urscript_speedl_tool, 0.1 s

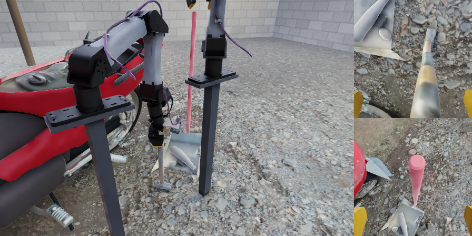R 112 7 1171, -25 69 68, 95 3 32, 92. L -72 529 814, 12 97 20, -12 21 -97, 92. Camera 853, 0 47 88, 100 0 0

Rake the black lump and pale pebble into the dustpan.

speedl(in_tool([0.000, 0.000, 0.000, 0.00, 0.00, 0.00]), a=5) # right
rq_move(0) # right
speedl(in_tool([0.010, -0.013, -0.136, 0.04, 0.01, 0.01]), a=5) # left
rq_move(1) # left
